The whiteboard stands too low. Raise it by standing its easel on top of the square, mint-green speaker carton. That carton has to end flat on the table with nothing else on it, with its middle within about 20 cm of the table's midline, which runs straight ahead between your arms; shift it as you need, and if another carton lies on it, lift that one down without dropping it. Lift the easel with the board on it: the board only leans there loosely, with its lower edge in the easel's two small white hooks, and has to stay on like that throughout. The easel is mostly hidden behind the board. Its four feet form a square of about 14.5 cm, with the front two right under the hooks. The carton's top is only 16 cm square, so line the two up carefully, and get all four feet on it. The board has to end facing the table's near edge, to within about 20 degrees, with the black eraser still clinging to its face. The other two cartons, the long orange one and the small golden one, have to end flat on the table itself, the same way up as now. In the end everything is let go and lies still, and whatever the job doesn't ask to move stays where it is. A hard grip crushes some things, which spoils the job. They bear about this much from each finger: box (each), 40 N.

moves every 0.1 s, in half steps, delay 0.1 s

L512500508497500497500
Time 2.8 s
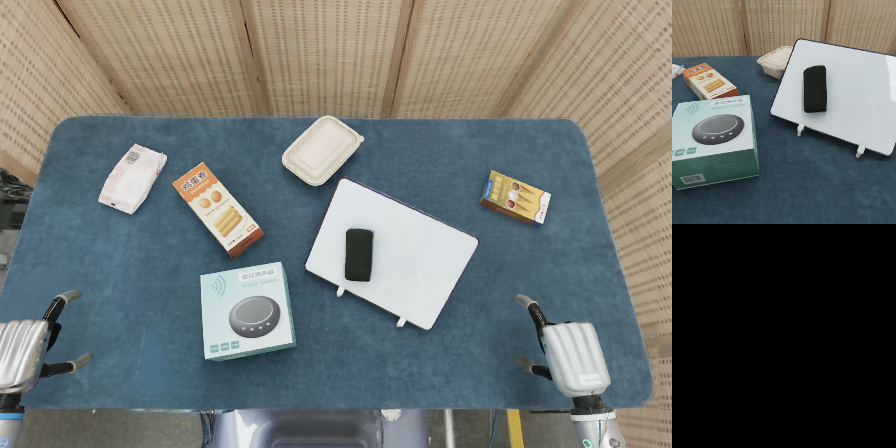C568 R587679270447577536488452587100e613607196 L393676268540580544487457590098e375601194

L525500514493500493500
L544500529489500488495
L556502536486498482495
L555500535486498482500
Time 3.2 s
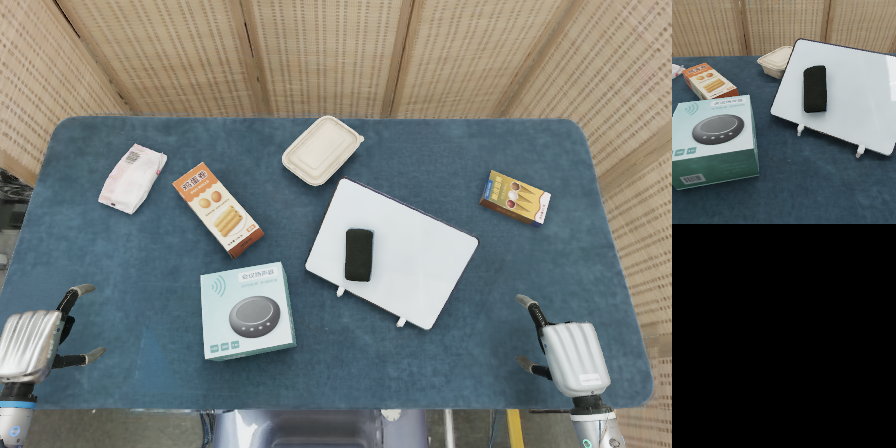C568 R587679270447577536488452587100e613607196 L401677273546580538483465592095e375599198

L553500534485500484500
L556502536485500484500
L562502539483498483500
L538500523489498488500
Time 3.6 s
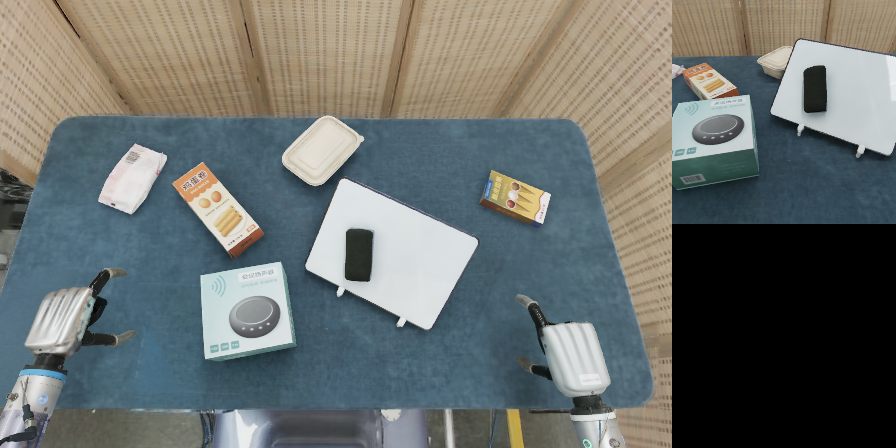C568 R587679270447577536488452587100e613607196 L413677280555578530479478595095e376597205

L540500525489500488492
L549504533485498484492
L566498540485500481500
L563502537485500481500
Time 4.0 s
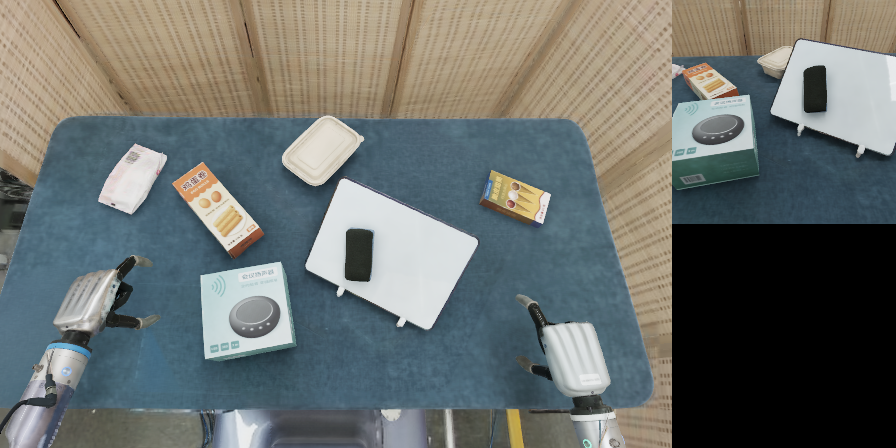C568 R587679270447577536488452587100e613607196 L422678286563574523476490597087e377595213

L563502537483500480500
L562502536482498481500
R499504504497500503495 L563502537482498481492
R498506509495500506495 L565502539483500480492
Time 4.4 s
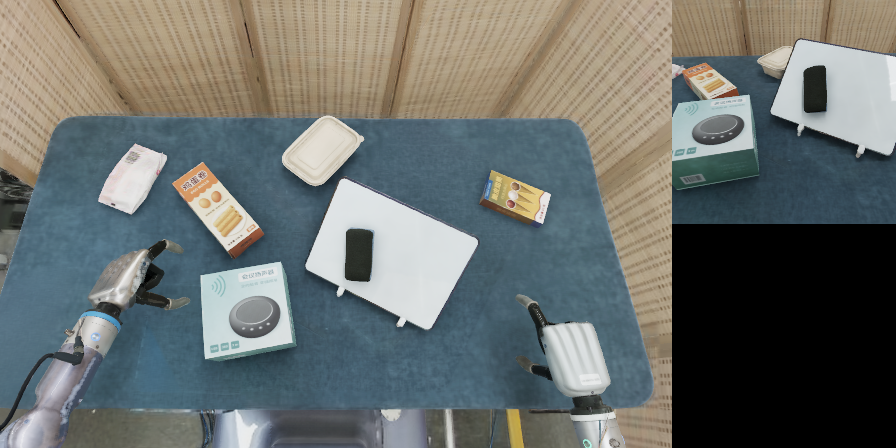C568 R587679270446577535489452587100e613607196 L435678294573567515475505597083e382594224

R496508510495500506500 L559502536485500481500
R494514519492502512491 L560502535483500480496
R489520528487502518491 L564504536482498478500
R490520529487500518500 L560502532483500483500
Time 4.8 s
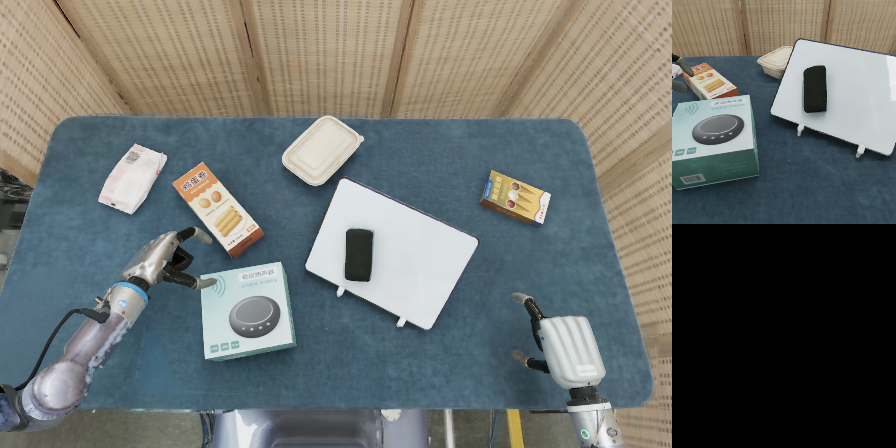C568 R585682273439573530494458590088e613607199 L447679302582557509475520595075e387592233

R489522530486500519491 L560502532482500481500
R491526535484502521491 L562504536482498478500
R489522530485500516500 L557504529485500481500
R489524530484500518491 L557504526483500480492
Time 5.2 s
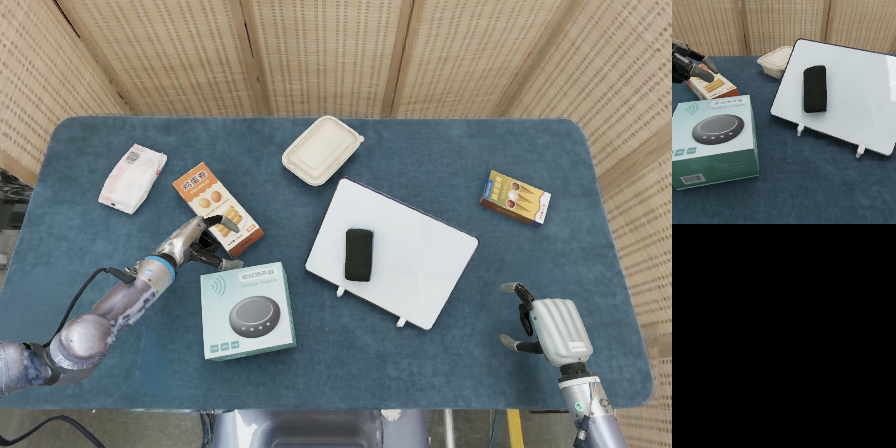C568 R583686279429567523500467594079e612607205 L458680308588547503479535591075e395591241

R488528535483502522491 L560506532480498477492
R492524530487502518500 L553504525483500483500
R488524529486500519491 L554506524482502481496
R487528536482500524491 L558508531479500476500
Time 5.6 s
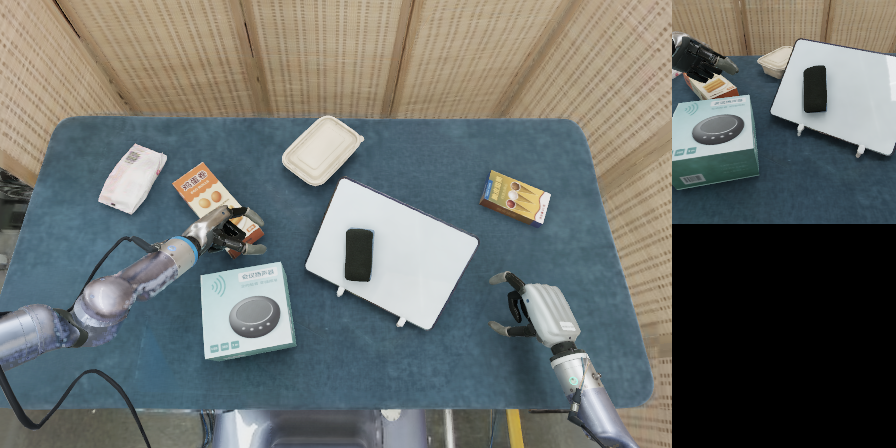C568 R581691285419556517506479597065e609608211 L468681315594534499483549586064e403591247

R489524528487500515500 L548506521483500483500
R486526528485498516491 L548508518483500483500
R485528529483500522490 L548510524482500481500
R487524526487498515500 L544508517485502484500
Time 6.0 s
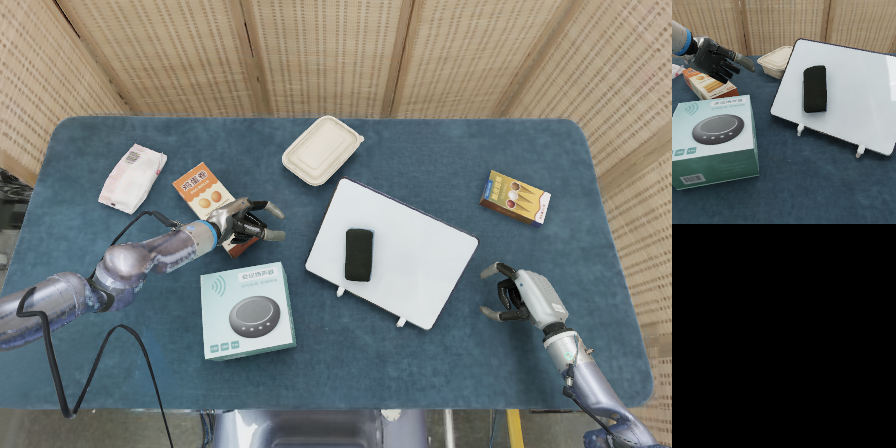C568 R578696292411544512509491599051e606610217 L478682321598520498490561579062e412594252

R487522521488498513491 L538508512486502485492
R490522520488500513491 L532508512486500485492
R488520519489500512500 L529508510489500488500
R491518513491498508500 L524508506491502489500
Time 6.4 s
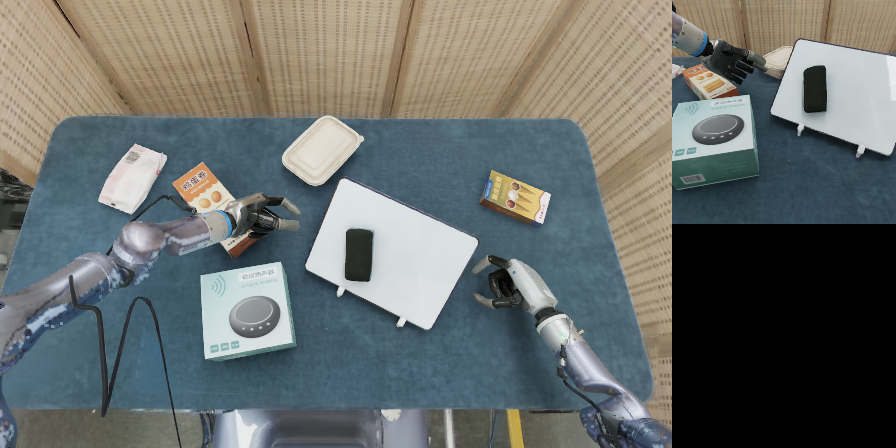C568 R576700297407535510511501599041e603614222 L484683324600509497496568573054e421598255

R492512512495498506500 L517506505491502492500
R496508507 L511504499
R496508504497498503495 L511504499497502497500
R495508509495500506495 L510504504497500495500
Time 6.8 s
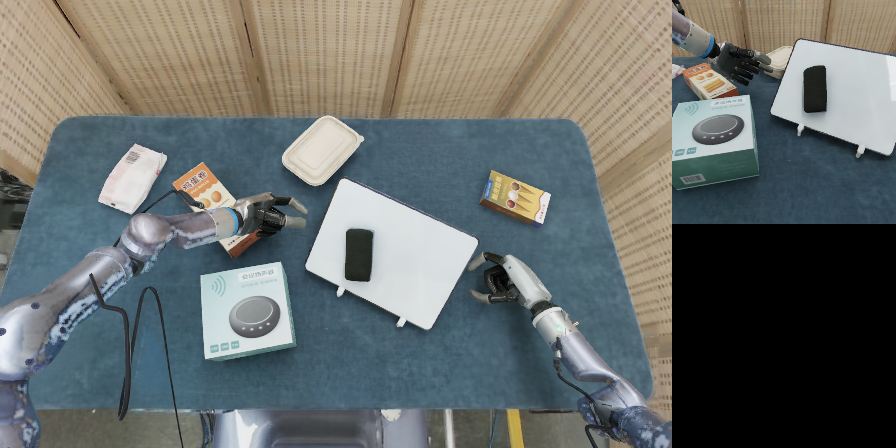C568 R576702298405531508510504599039e600617224 L486684325600505496499572570054e425602256

R494510510495498506500 L512504505495500493500
R492510509495498506500 L513506503493500493500
R493510505495498503500 L510506501494500495500
R496504502 L507504495
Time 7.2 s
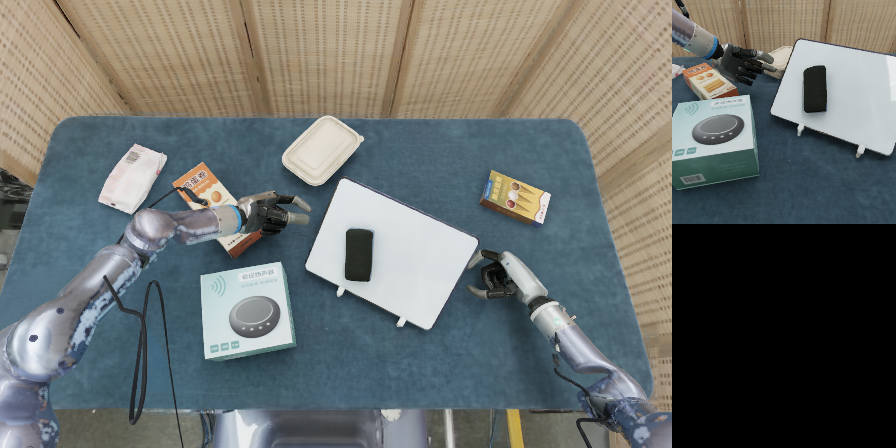C568 R575703300404527507510509599037e598619225 L488684327600500497502574567054e428606256

L503502497
hold
hold
hold
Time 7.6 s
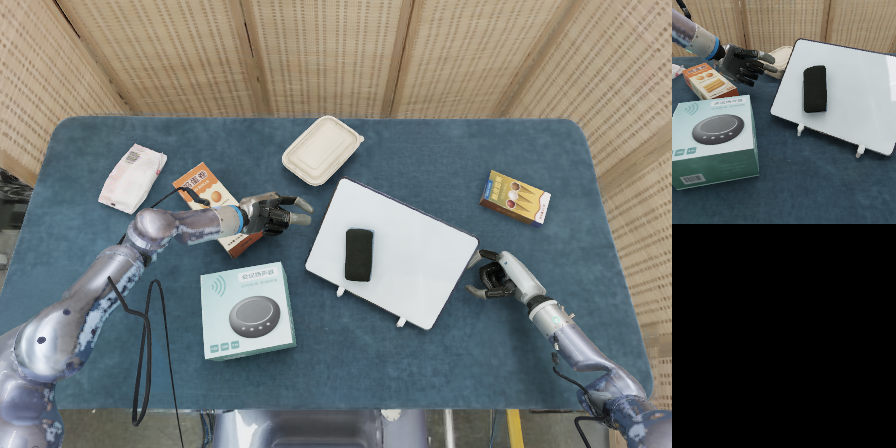C568 R575703300404527506509509599037e597619226 L489685326600500496503574567054e429607256

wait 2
R488502505
R474504511
R452504521 L507508495
R442506526 L512516492
R443506525 L515518492
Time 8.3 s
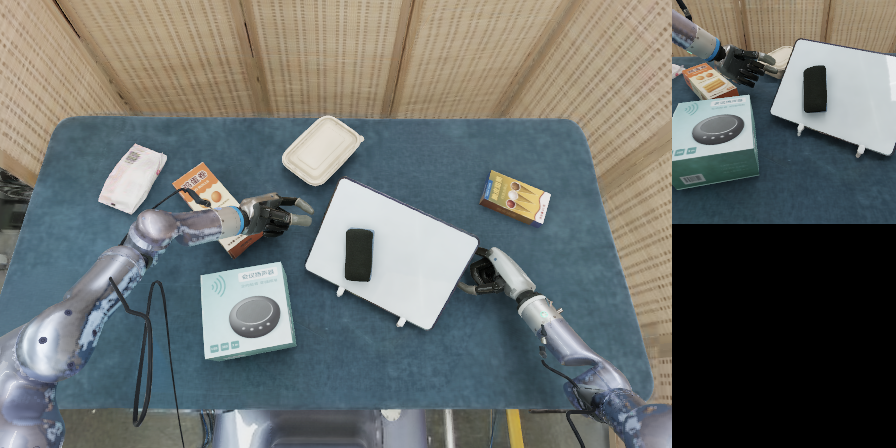C568 R567705304404528506509509599037e595619228 L490686326600500496503574567054e429608255

R454504518 L518520492
R461504511 L521522492
R466502508 L521520492
R472502507 L518516495
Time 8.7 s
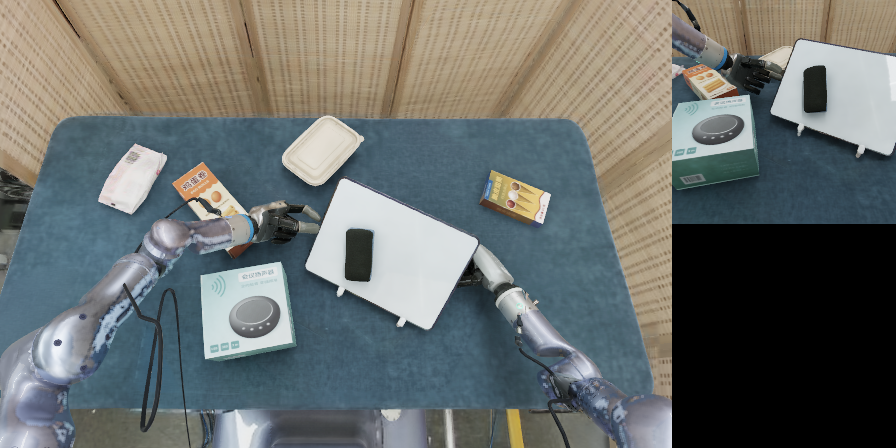C568 R559706307404528506509509599037e593620230 L494691324600500496503575567054e431611255

R481500507 L513510498
R486500504 L512506495
R486500504 L511502497
R483500501 L514502496
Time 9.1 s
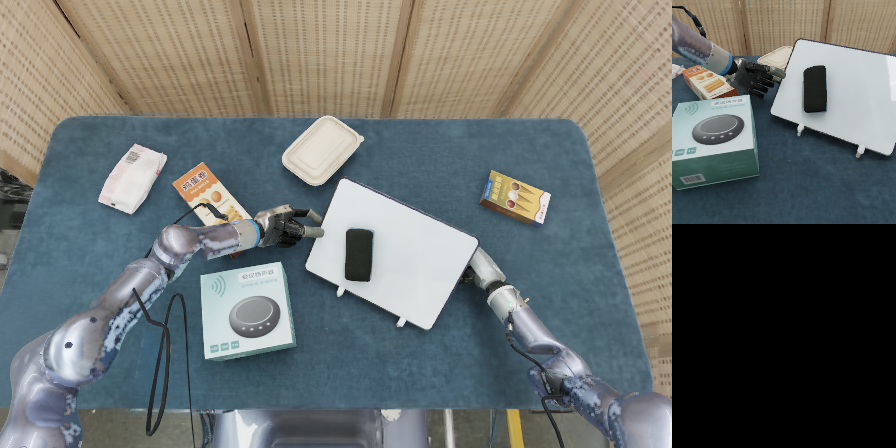C568 R556706307404528506509509599037e592620231 L496693322600500496503575567054e432613254

R483500501 L514502496
R485500502 L515502495
R489500503 L511500497
R493500502501502501466 L504498501501500501460
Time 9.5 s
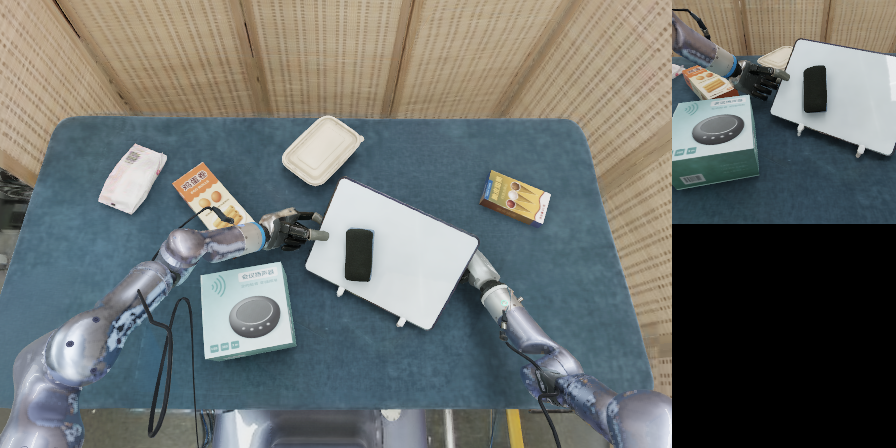C568 R553706308404527506509509599037e592620231 L498693322600500496502574567054e433612255

R497500500501502501466 L503498500500500500460
L501498501500500500478
L500498503500500500491
hold
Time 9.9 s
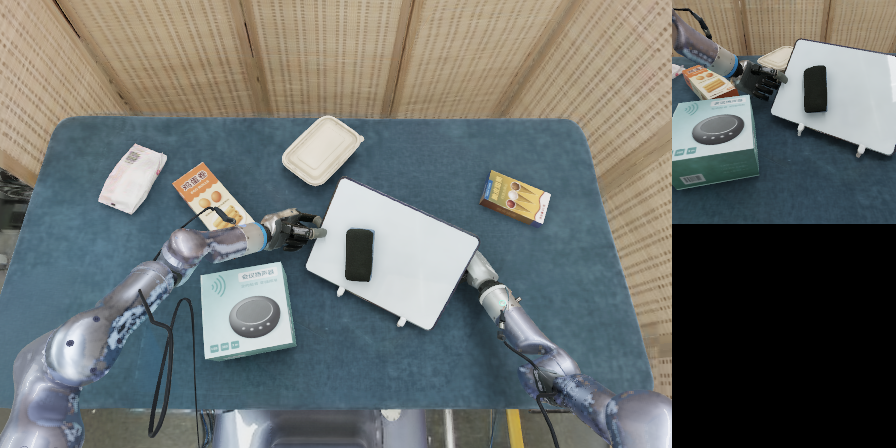C568 R553706308404528507509509599005e592620231 L499693321600500496503575567005e433612255

hold
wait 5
R500496500 L500498500
R500492500 L500494500501502501499
R499484501500502500499 L500484500
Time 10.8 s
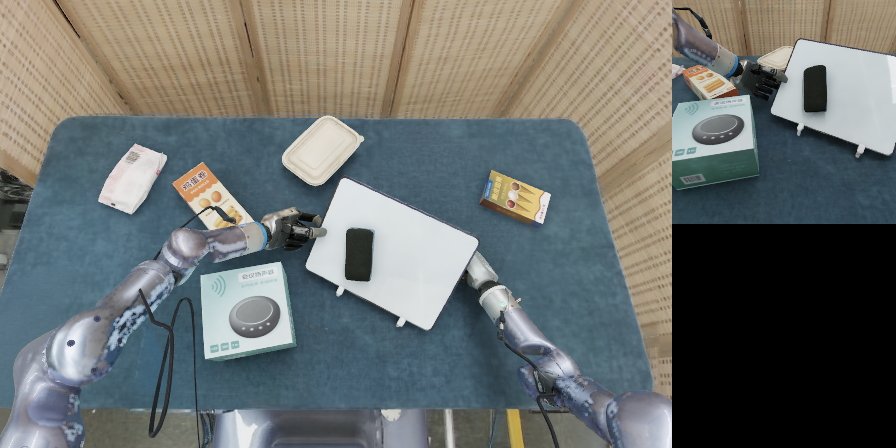C568 R553706307404527507510509599005e593619231 L499693321600500496502575567005e433611255

R500474503500506503499 L501474501
R503458508502508504499 L503460503501502501499
R506450511502508504499 L503452503
R505464510503506503499 L504468501
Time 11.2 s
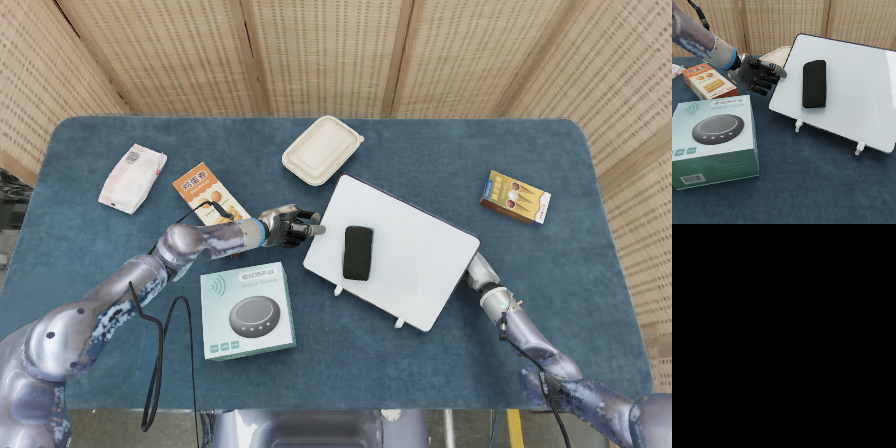C568 R552700307404526510513510599005e595616230 L498687322600502495502574567005e431606256

R506484508 L504488498
R506492508 L504496496
R506492511 L503496497
R508492509 L504496498
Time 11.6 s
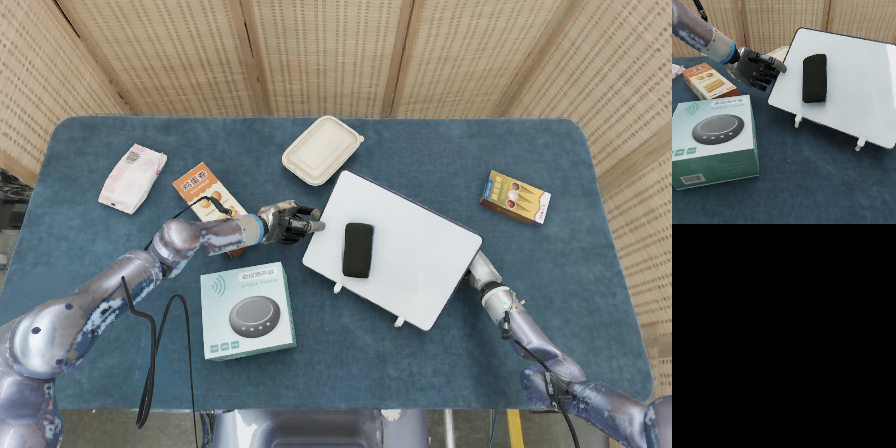C568 R552699307404525510513510599005e597614230 L498686322600502495502574568005e430603257

R508492509 L505496497
R506492508 L504498496
R505494507 L503498497
R503496505
hold
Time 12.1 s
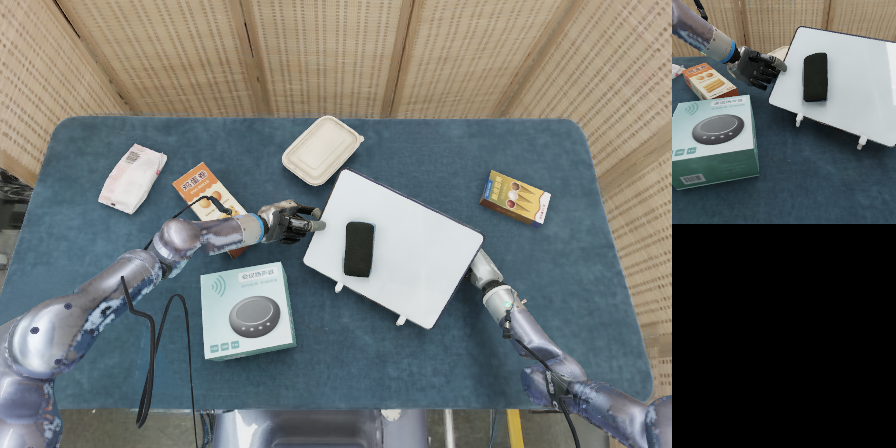C568 R553698307404525511514510599005e597613230 L498685322600502495502574568005e430602257

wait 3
R500490500 L501492499
R500482500 L501484499
R497460500500500503499 L499460499
R493444499 L494442498
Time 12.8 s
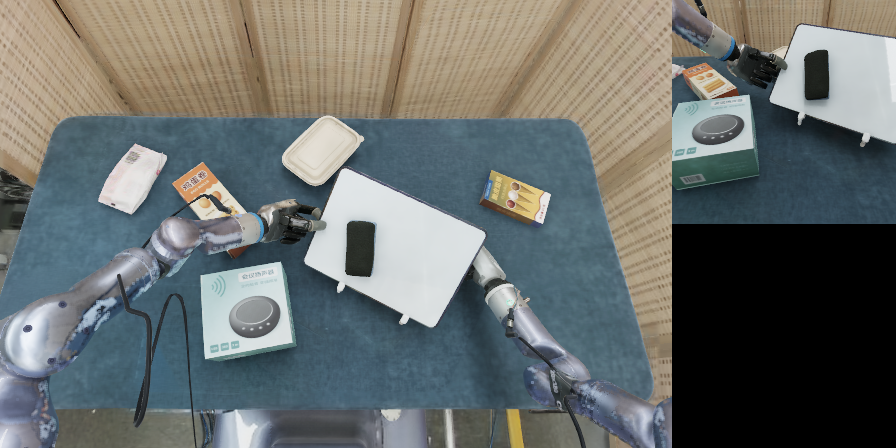C568 R553694307404525512514509598005e598609230 L498681321600501495502574567005e428598257

R476430500 L478428494501496501499
R463426499499498504499 L461424487501492501499
R450444496498492506499 L447442482503490500499
R445464496500488503499 L441462479503486500499
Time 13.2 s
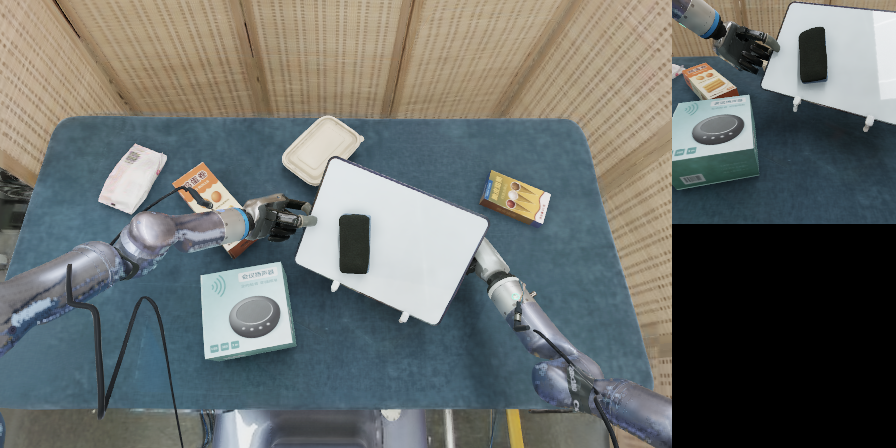C568 R547680308403523510513509599006e600600231 L492668318600502498500574568005e420584255

R440478492499488501499 L439474475501484501499
R439486494499488501499 L438482477501484501499
R436492494500486503499 L433492476501484501499
R433500491497486503499 L430498473501484501499
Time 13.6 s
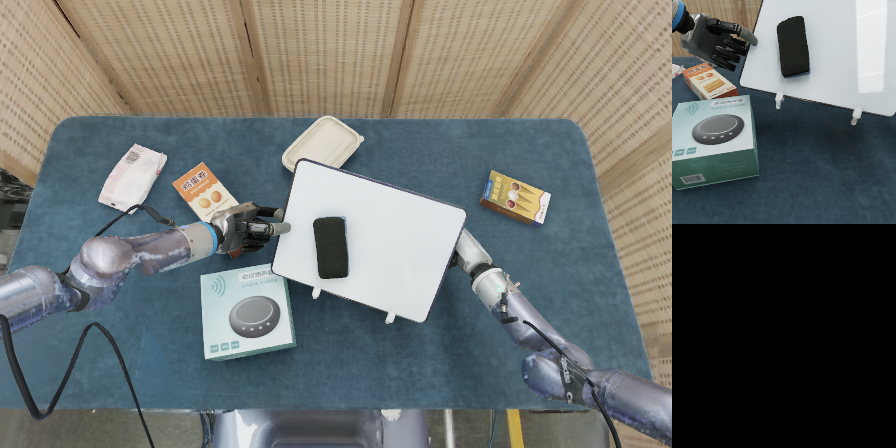C568 R536677307402522502504509599006e598597234 L480664311600502509492574567005e407579249

R456500493499490501499 L454498486501490501499
R456502496499490501499 L455500487501490501499
R444504493499488501499 L443500476501486501499
R429504490499484501498 L430504470500482500499
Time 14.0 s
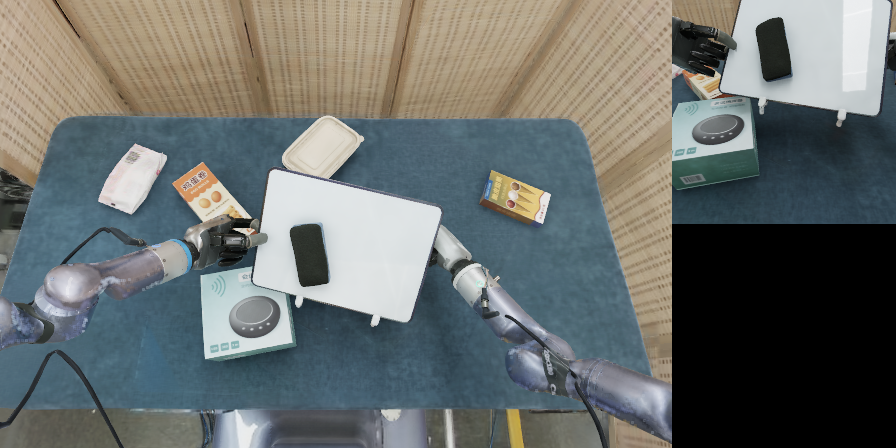C568 R526677307402521494497510599006e594598237 L469665306599503516487574566005e398578242

R456504493499490501498 L455500484501488501499
R456504493500490500498 L457500486501488501499
R442504494500488500498 L443500476501486501499
R429506490499484501498 L432502469500484500499
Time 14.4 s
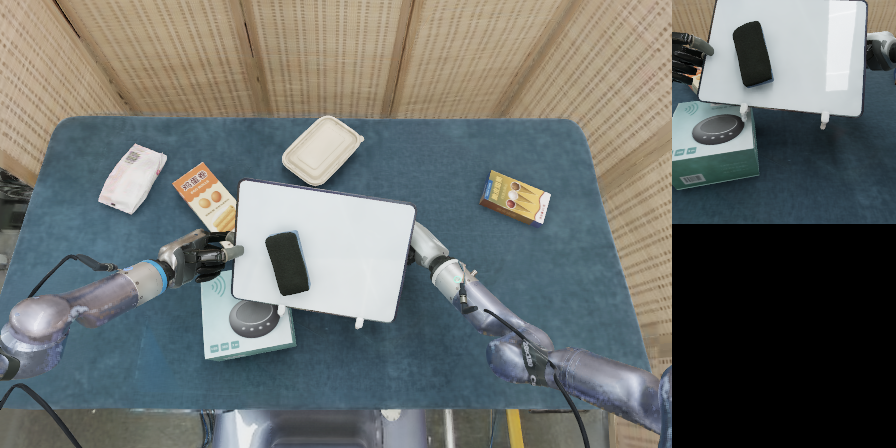C568 R515677306403521487489510599006e590600241 L459665300597503525481574565005e389579233

R430506489499484501498 L433500467501484501499
R430504489499484501498 L433502467501482501499
R431506490499484501498 L434502468500482500499
R429506490499484501498 L434502468500482500499
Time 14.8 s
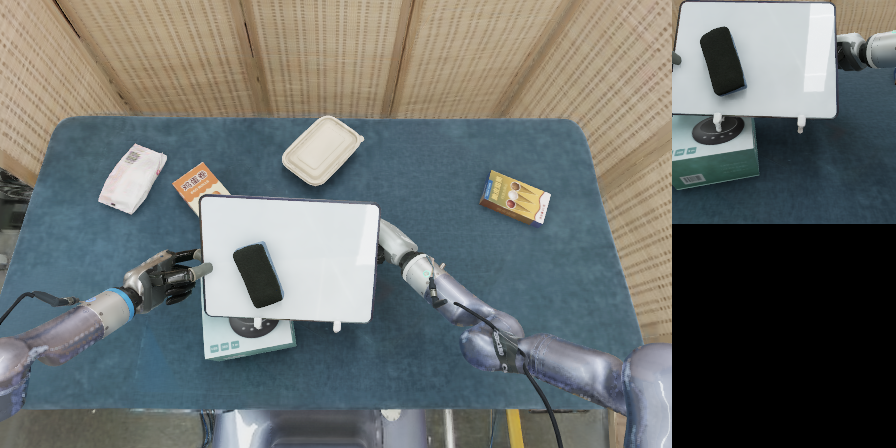C568 R502678305405520477479510597006e583602245 L447665293593503535474574562005e381580220

R427506489500484500498 L433502467501482501499
R431506487499486499498 L436502467501484501499
R434504487497486500498 L439502470501484501499
R440504489499486501498 L445502472501486501499
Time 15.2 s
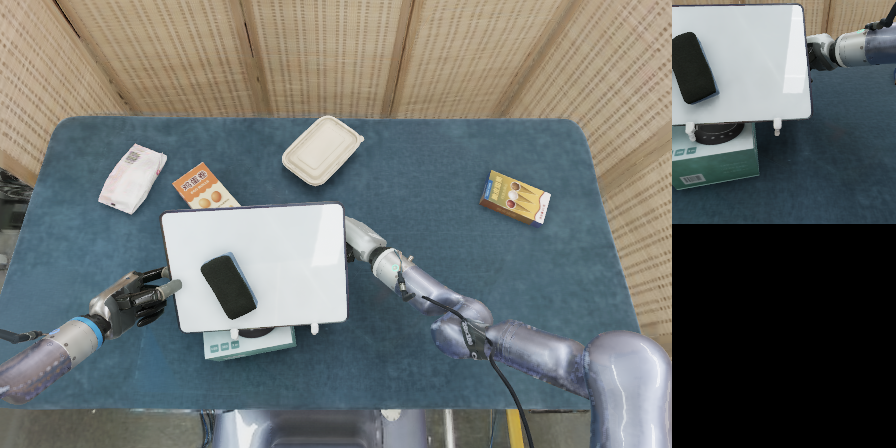C568 R488678304407519468470511595006e576605248 L435666286589502545468573560005e377581208

R448506489500488500498 L453502477499488501499
R458506490500492500498 L462500482499490501499
R470504492500494500498 L471500488501492501499
R477504493499494499498 L477500490501492501499
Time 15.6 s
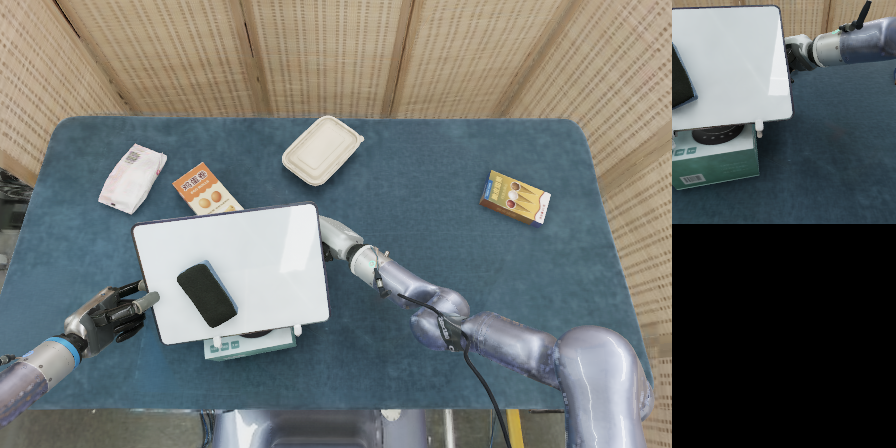C568 R480679303409519463464510593006e571607250 L428666282586503551463573557005e376580200

R480504493499494499498 L481500491500494500499
R483504493 L481500494
R483506493500496500498 L481500494501496501499
R484506494 L483500495501494501499
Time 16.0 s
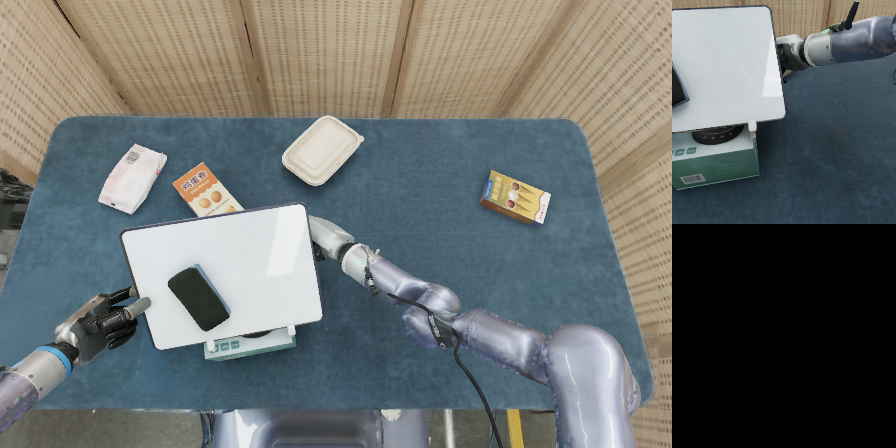C568 R476679303410519461462510592006e569608250 L425666280585503553462573556005e375580196

R485504492499494499498 L484500494500494500499
R487504494 L484500497
R491504495 L487500499
R495504493 L492500501
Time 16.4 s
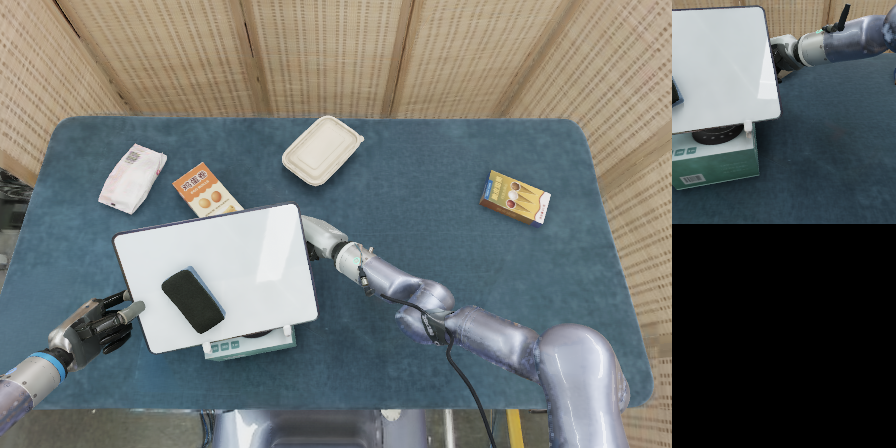C568 R474679302411519459460511591006e567609250 L423666278584503555461574555005e375580194

R497504495 L496500502
R497504495 L496500502
R498504493 L495500503
R500504494 L495500503
R500504494 L496500502
R498504496 L496500502
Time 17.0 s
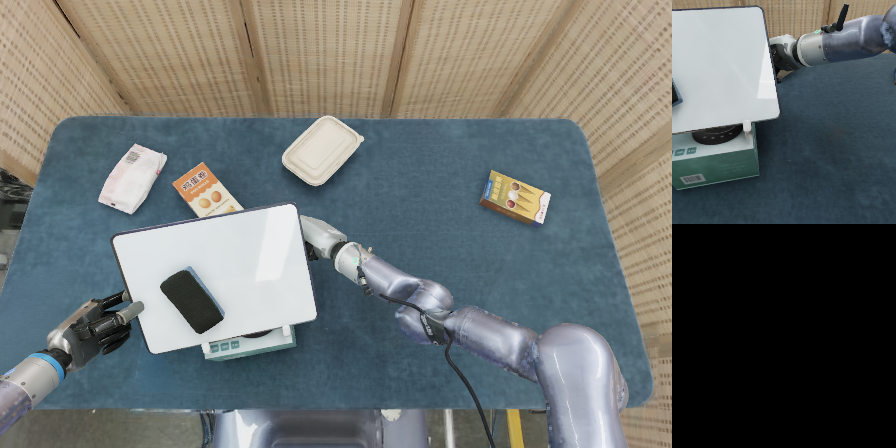C568 R474679302411519459460511591006e567609250 L423666278584503555461574556005e375580193

R498504496 L496500502
R500502497
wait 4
R498504496500502500498 L496504502
R498508493500504500498 L495508503500504500499
R498512496 L496512502
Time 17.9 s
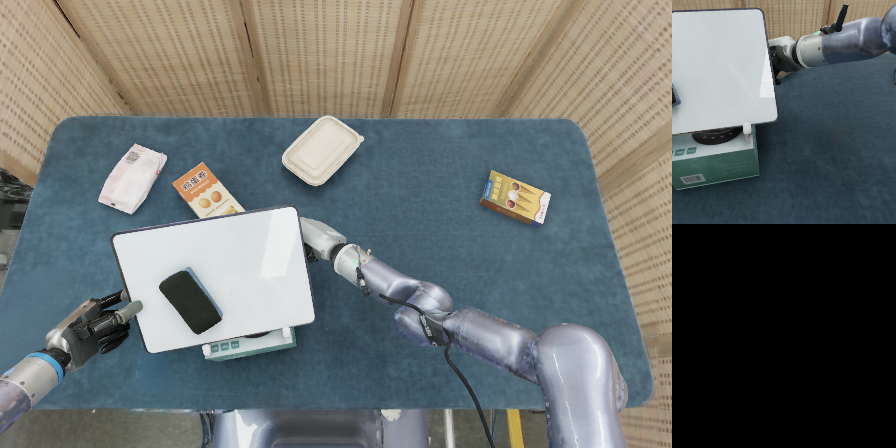C568 R474680301411520459461511591006e567609250 L421667279584503555461573556005e375581193

R499512499 L500512500
R499512499 L504512498
R500512500 L504512498
R500508500 L504510498
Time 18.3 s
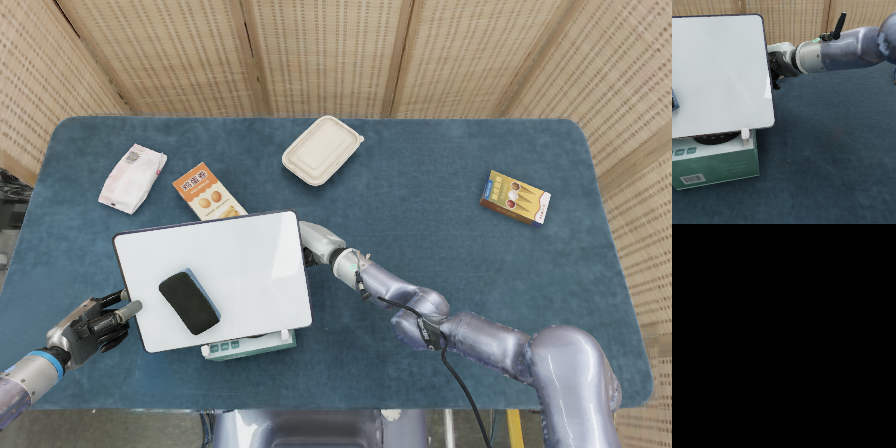C568 R473682301410519460461511592006e566611250 L421669279584503554461573556005e375583193

R499506499 L504506498
R499504499 L505504497
R500504497 L504504496
R500504497 L504504496
R501504499 L505504497
R501504499 L505504497
R499504499 L504504496
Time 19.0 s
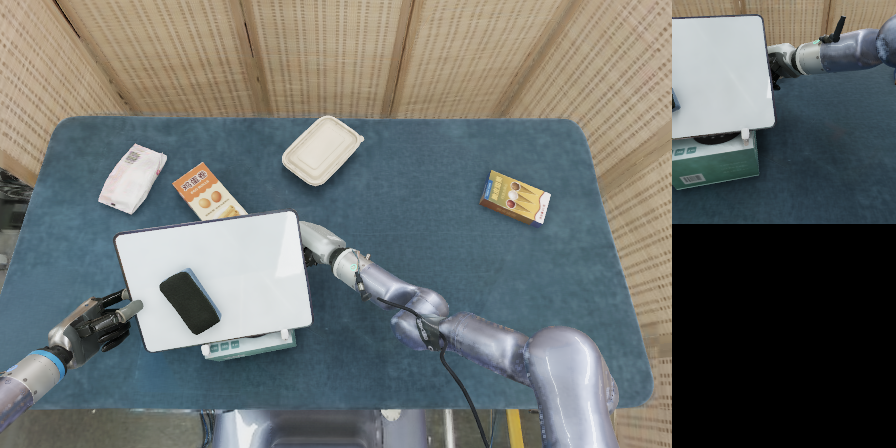C568 R473682301410519460461510592006e566611250 L421669279584503554461573556005e375584193

L504504496
L504504496
R500504497 L504504496
R500504497 L504504496
L504504496
R500504497 L507504493
R500504497 L509506492
R500504497 L509508492
R500504497 L509508490
R500502497 L509508490
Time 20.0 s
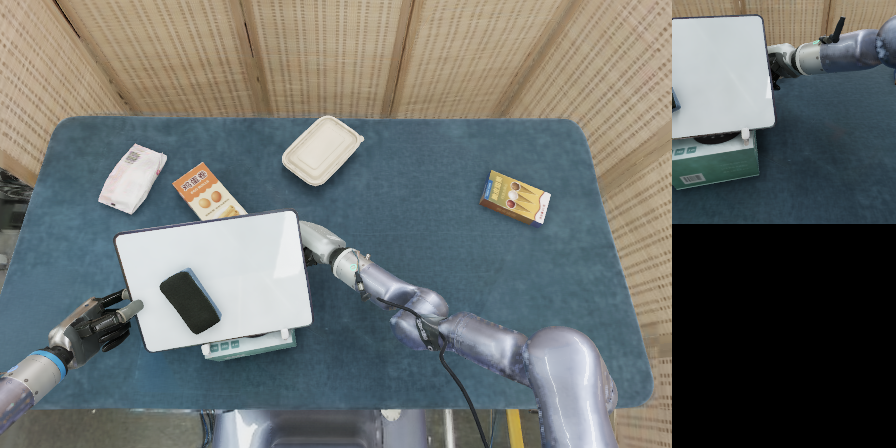C568 R473682301410519460462510592006e566611250 L421670279584503555461573556005e375584193

L508508491
R500502497500500500526 L511508491497504500540
R500502497500500500526 L511508491497504500540
R500502497500500500514 L509504492499502499526
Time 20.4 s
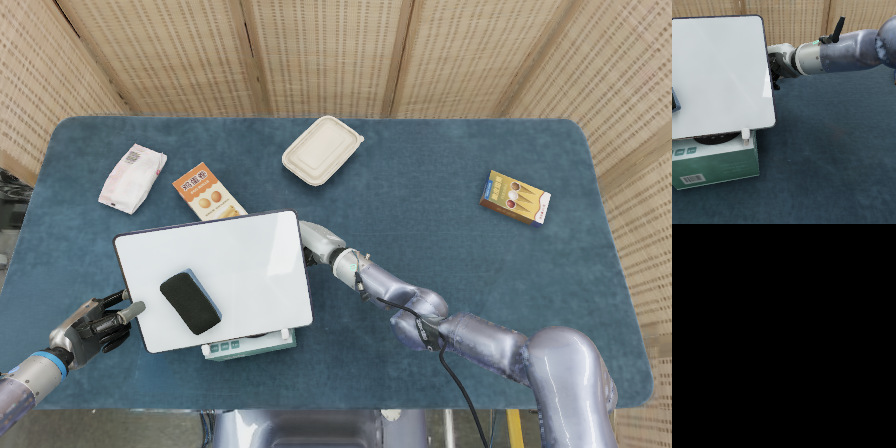C568 R473683301410518460461510592020e566612250 L421671279584504554461573556032e375584193

R504502501500502500505 L507500495500502500509
L504500498500502500505
hold
hold
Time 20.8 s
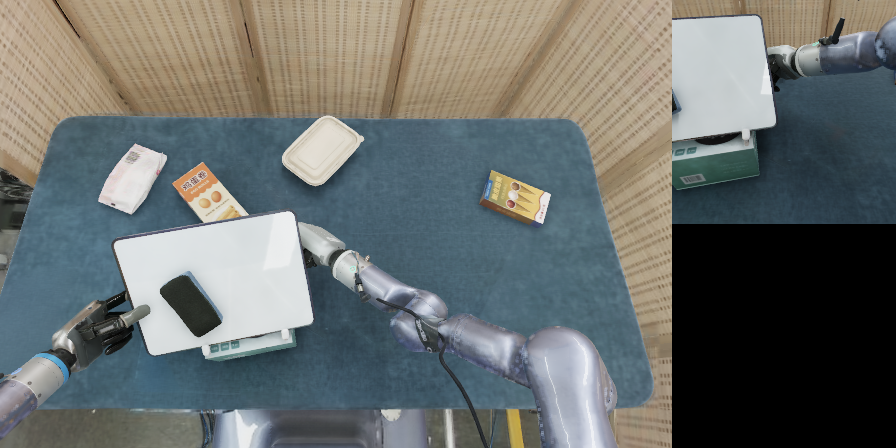C568 R473683301410518460462511592021e566612250 L422670278584503554462573556038e375585193

hold
R513500503 L487500497
R526500504 L473500495
R547500510 L450498487500498500505
R562500512 L437496481500498500505
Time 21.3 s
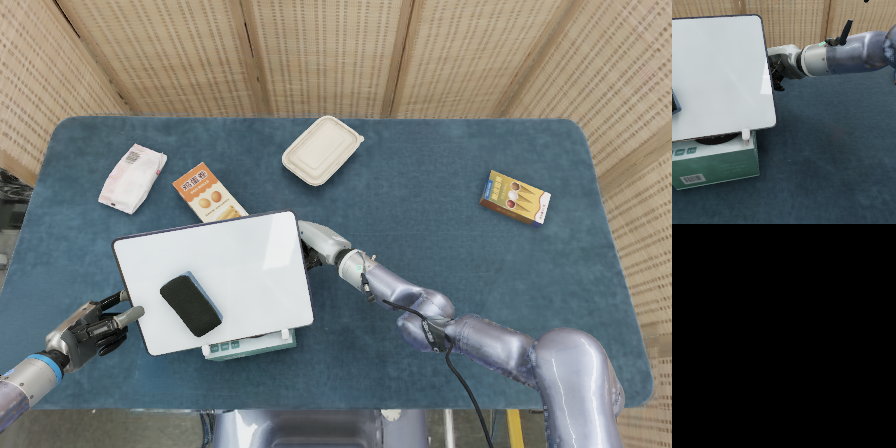C568 R478682301409517461462511592022e569611249 L417670277585503553462573557039e375584190

R545502510 L454498486
R547500507504498496509 L464488474500500500515
R558494504501498499509 L464478460501502499515
R571498507503498497505 L449480455500498500509
